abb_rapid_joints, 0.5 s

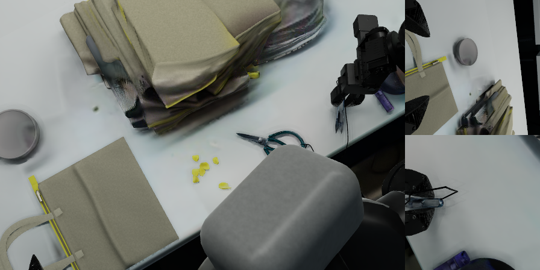R joints 52 -97 -10 -110 -152 26 -43, 210 -391 22, -16 10 -98, -54 -84 0, 16. L joints 33 8 60 -140 1 46 -77, 270 439 213, 75 -33 -58, -39 -92 2, 92. Camera 160 56 1106, 14 -8 -99, -50 -87 0
T_ROB_R: MoveAbsJ [52.2,-96.9,-10.3,-110.3,-152.4,25.6,-43.2], vmax, fine, tool0;
T_ROB_R: g_MoveTo 16.2;
T_ROB_L: MoveAbsJ [32.8,8.2,60.0,-140.1,1.4,46.1,-77.2], vmax, fine, tool0;
T_ROB_L: g_MoveTo 92.4;

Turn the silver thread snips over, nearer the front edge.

T_ROB_R: MoveAbsJ [55.0,-95.3,-12.1,-112.6,-148.9,21.4,-43.0], vmax, fine, tool0;
T_ROB_R: g_MoveTo 11.2;
